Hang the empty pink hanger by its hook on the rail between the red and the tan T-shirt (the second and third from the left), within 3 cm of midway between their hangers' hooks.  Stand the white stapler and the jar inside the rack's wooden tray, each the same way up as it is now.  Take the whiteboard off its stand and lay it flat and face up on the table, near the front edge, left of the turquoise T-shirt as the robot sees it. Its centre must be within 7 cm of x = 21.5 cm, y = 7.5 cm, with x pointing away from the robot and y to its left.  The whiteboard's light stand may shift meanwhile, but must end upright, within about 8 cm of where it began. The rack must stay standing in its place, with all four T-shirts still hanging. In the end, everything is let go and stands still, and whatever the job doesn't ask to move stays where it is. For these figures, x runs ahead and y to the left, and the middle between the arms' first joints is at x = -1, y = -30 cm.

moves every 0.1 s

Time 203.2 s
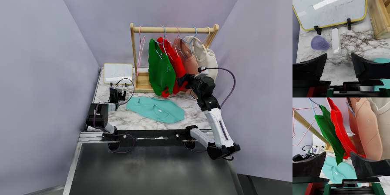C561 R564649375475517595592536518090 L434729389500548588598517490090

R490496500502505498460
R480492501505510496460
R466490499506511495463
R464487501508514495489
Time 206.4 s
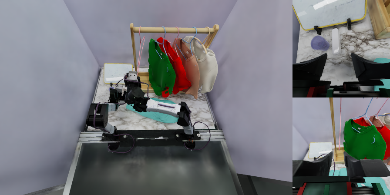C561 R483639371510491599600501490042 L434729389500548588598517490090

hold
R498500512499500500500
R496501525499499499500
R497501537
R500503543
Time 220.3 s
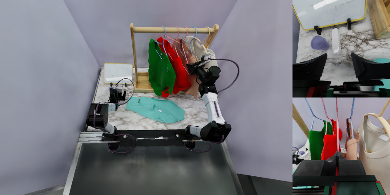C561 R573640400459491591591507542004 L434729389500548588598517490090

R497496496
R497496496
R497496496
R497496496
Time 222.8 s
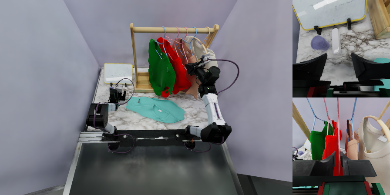C561 R572638399460490591591504541019 L434729389500548588598517490090

hold
hold
R500502501
R501502501
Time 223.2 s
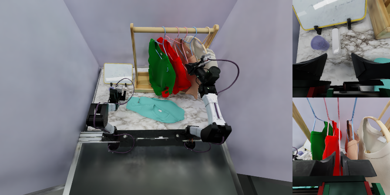C561 R572638399460490591591504541019 L434729389500548588598517490090

R501502501
R504501489498499501500
R507499476496497501500
R511495464496497501500
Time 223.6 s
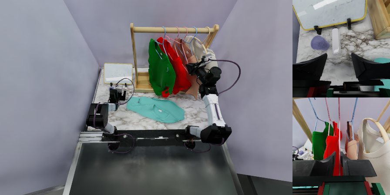C561 R574636396459489591591503542019 L434729389500548588598517490090

R514494457495497502500
R514497453494497503500
R514503453492496503500
R516508451492495504500
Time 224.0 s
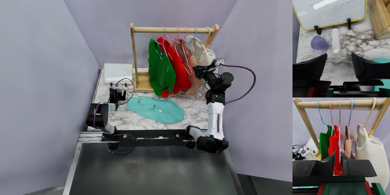C561 R580628381460486590591500541019 L434729389500548588598517490090

R516510450492495504500
R518512454492497504500
R518512458493498503500
R511514474492497504500
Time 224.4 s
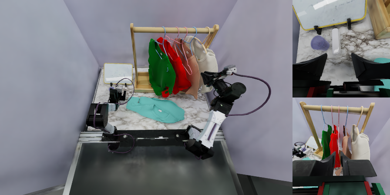C561 R588625366462485591593497538019 L434729389500548588598517490090

R504517489492496505500
R497516500492494506500
R499515504493496506500
R501515505493498506500
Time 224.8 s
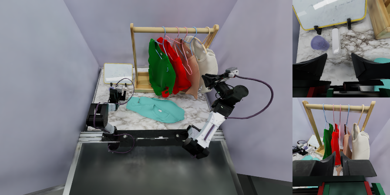C561 R588626363460486590591498541019 L434729389500548588598517490090

R503514505494499506500
R503513505494499505500
R502511504495499505500
R501506502497500503500
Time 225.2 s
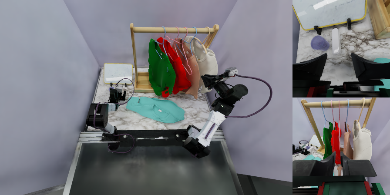C561 R589629365459489591591504542019 L434729389500548588598517490090

R500503500
hold
hold
R499498499
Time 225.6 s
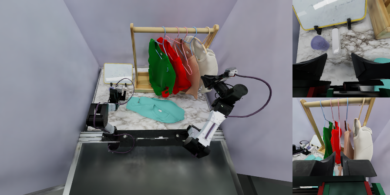C561 R589630365459490591591506542019 L434729389500548588598517490090

R499498499
R499498499
R500498499
hold
hold
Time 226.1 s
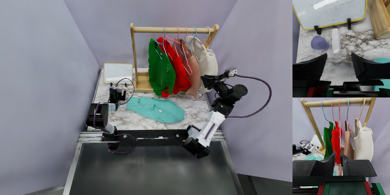C561 R588630364459489591591505542019 L434729389500548588598517490090

hold
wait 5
L498504499490498494463
L496508498480496488463
L494505506477494485473
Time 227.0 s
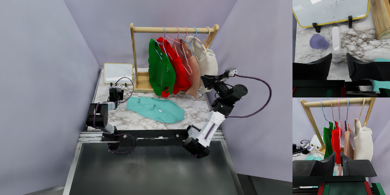C561 R588630365459489591591505541019 L433729390500554584599513492054

L493501512478493484500
L498510513483496487500
L501519512488498491500
L504524510491500494500
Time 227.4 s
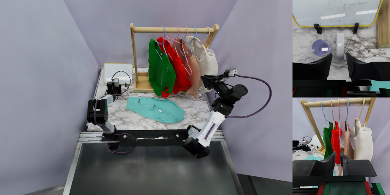C561 R588630365459489591591505541019 L430730396501564577600502497053

L504522512493501496500
L504511511497501497500
L503502509
L503498504
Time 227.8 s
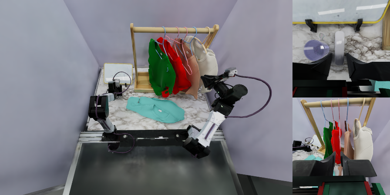C561 R588630365459489591591505541019 L431735397502567574600501497053

L503496504
L503496504
L503496504
L503496504
L502497504
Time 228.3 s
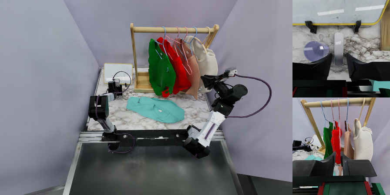C561 R588630365459489591591505541019 L431734398503567575600499496053

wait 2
L500503498
L499503498
L499503498
L499503498
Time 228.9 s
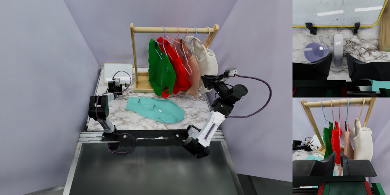C561 R588629365459489591591505541019 L432734399504566575600499496053

L499502499
hold
hold
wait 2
L500500500500500500460
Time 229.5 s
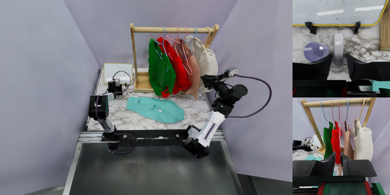C561 R588629365459489591591505541019 L431734399504567574600499496048

L500500499499500500460
L500500499499500500470
L500500499500500500485
L500500499500500500485
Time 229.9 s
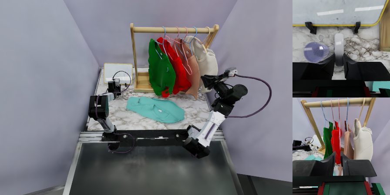C561 R588629365459489591591505541019 L431734399504567574600499496029

L500500500500500500484
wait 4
L500485493497500500490
L500470486494499500490
L502448485495498500490
L503428488499497500490
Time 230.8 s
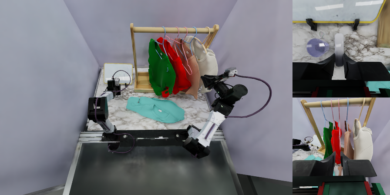C561 R588629365459489591591505541019 L432728395504572570600498497029

L524427496504498500490
L544437499505498501490
L570463497503500501490
L583481497502501500490
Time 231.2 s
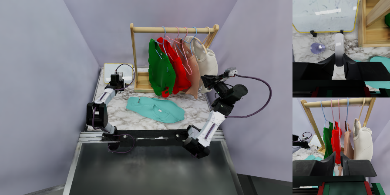C561 R588629365459489591591505541019 L447711395507569572600498493029

L581489498502499500490
L577492504503497501490
L577494509504497501490
L579495511504498501490
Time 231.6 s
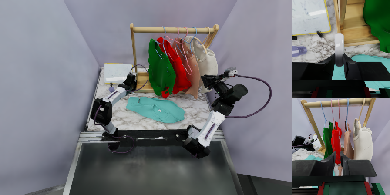C561 R588629365459489591591505541019 L474712395511571570599498486029

L571497522505498501490
L562497534505499500490
L540500547506497500490
L523501553506496500490
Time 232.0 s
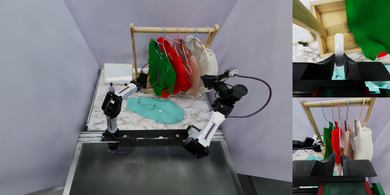C561 R588629365459489591591505541019 L494715404513571570599498483029

L509497538506496500490
L502492523505496500490
L497488511505497500490
L498485509506497500490
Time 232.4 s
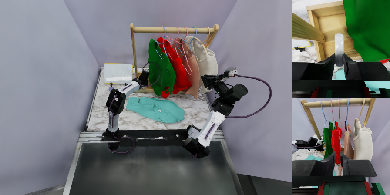C561 R588629365459489591591505541019 L496718409512571569599499484029

L499485509506497500490
L499485509506497500490
L500486508506498499490
L500488506505498499490
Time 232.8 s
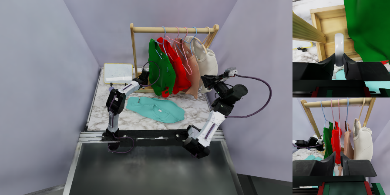C561 R588629365459489591591505541019 L496716411511570571599500486029

L501491504504499499490
L502492503503500499490
L502493503
L501494502
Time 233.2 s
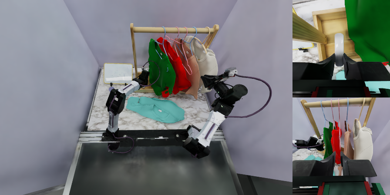C561 R588629365459489591591505541019 L495715411510568572599500487029

L501495501
L501495500
L501496499
L501496499
L501496499
L501497499
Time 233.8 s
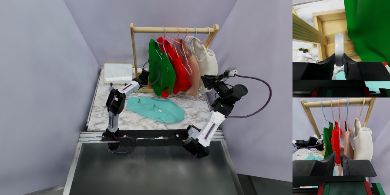C561 R588629365459489591591505541019 L496715412510568573599500487029

L500497500
hold
hold
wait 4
L503506514499501501490
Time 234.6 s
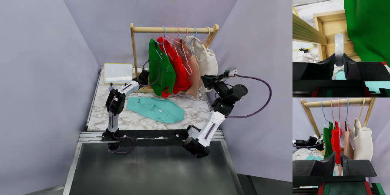C561 R588629365459489591591505541019 L496714412511567573599500486029

L504512528498502501490
L505517544
L502535549495500503490
L499554543493500504490
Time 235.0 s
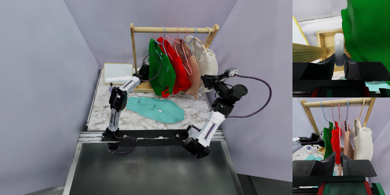C561 R588629365459489591591505541019 L499708428513561578599497486029

L500561536493500504490
L500563521493500503490
L500561512494500502490
L498556502494500502490
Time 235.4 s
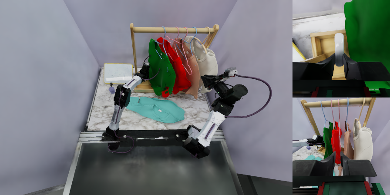C561 R588629365459489591591505541019 L498721435512564576599498486029

L498550499495500502490
L497544497495500502490
L496542496495500503490
L496540496494500503490
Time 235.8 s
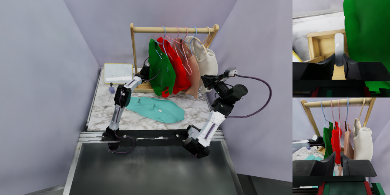C561 R588629365459489591591505541019 L499723436513563576599497486029

L496538495494500503490
L496538495494500503490
L496537495494500503490
L496535495494500503490
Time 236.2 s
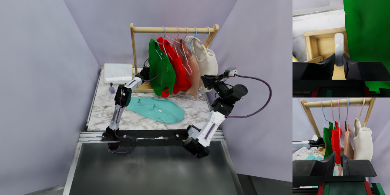C561 R588629365459489591591505541019 L499728435512565575599498486029

L496526495495500502490
L497510498
L498500499
L498501498
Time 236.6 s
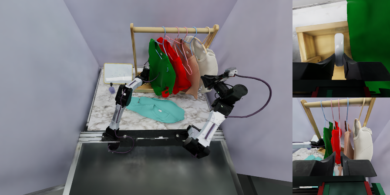C561 R588629365459489591591505541019 L498732435512567574599499486029

L498501497
L498501497
L498501497
L498501497
L498501497
L498501497
L498501497
L499501497
L498501497
L498501497
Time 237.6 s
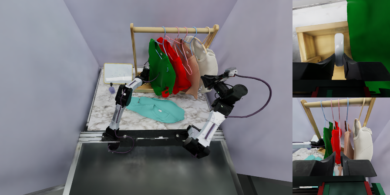C561 R588629365459489591591505541019 L498732435512566574599499486029

L498501497
L499501498
L499501498
L499501498499499501521
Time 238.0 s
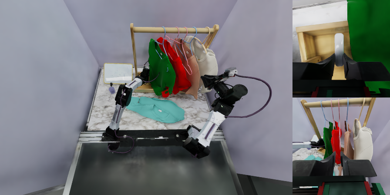C561 R588629365459489591591505541019 L498732435512567574599499486029

L499500498499499501521
L499500498499500501519
L503494504
L505490508505500498500
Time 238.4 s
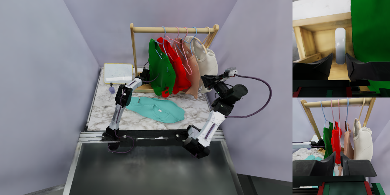C561 R588629365459489591591505541019 L497735432510570570599501486048

L505491508505500498500
L504491508505500498500
L505491508505500498500
L504491507504500498500
L503493505503500498500
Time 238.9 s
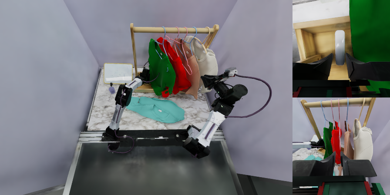C561 R588629365459489591591505541019 L497734433511569572599500486048

L502495503
L502496502
L501497501
L500498500
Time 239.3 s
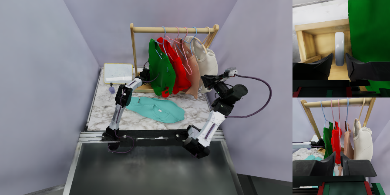C561 R588629365459489591591505541019 L498733434511567573599499486048

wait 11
L498485492499499501500
L496471484
L495458470500498500500
L494451459
L493461442
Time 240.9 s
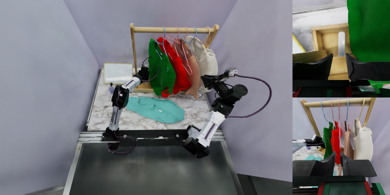C561 R588629365459489591591505541019 L495718428511565575599497487048

L496475430
L489493420495499503500
L481499420493499503500
L457501436492496503500
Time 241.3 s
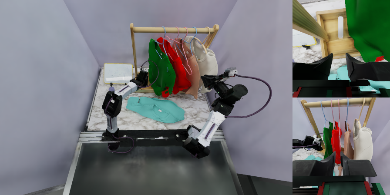C561 R588629365459489591591505541019 L492710405512567573599497486048

L437501452491494503500
L420506465488492504500
L410514472486491504500
L410522476483492504500
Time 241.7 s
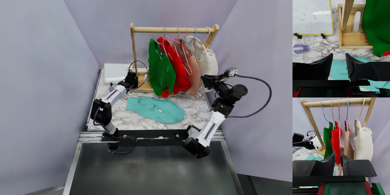C561 R588629365459489591591505541019 L467704396504569572600496498048

L414527476482494504500
L418530480481494503500
L419531483481495502500
L421531488483495501500
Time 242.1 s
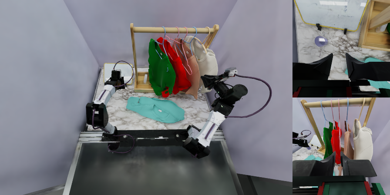C561 R588629365459489591591505541019 L438706393493576564599498513048

L424530493485496500500
L440534497487498500500
L454539501489500499500
L479535500491503499500
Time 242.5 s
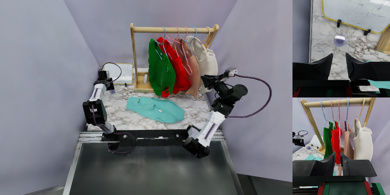C561 R588629365459489591591505541019 L416711391487581557597499524048

L496526501493505498500
L504518503496505499500
L506516503496505499500
L504516503496504499500
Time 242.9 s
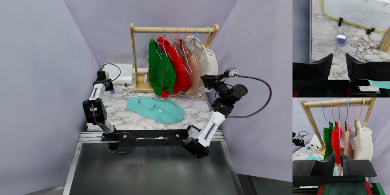C561 R588629365459489591591505541019 L415713391488582556598499522048

L505516502496504499500
L504514502497503499500
L503508502
L503503502
